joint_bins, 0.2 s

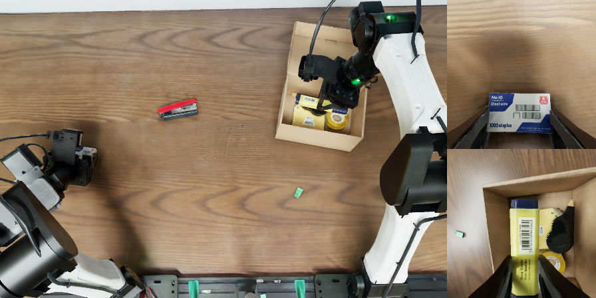R joints 2 121 111 -82 -20 -69, 396 -176 143, -6 33 -94, 94 -29 -16, 24. L joints 39 100 36 5 31 39, 320 399 14, 67 -12 -73, -16 -99 1, 51. Camera 28 37 895, 33 1 -95, -1 -100 -1

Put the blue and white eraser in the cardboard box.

128 131 120 134 127 127 33 128 128 128 128 128 128 104
